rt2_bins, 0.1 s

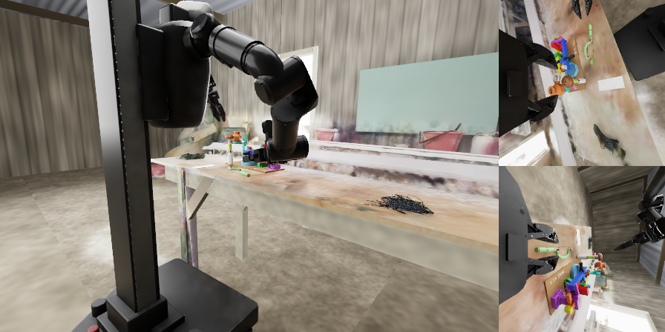R 292 -127 81, 36 90 -26, 93 -37 0, 32. L 414 165 253, 39 -15 -91, 40 92 2, 69. Camera -577 -840 258, 76 62 -18, 63 -77 0

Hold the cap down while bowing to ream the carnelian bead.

0 127 126 132 128 128 128 167 128 128 128 128 128 128 64
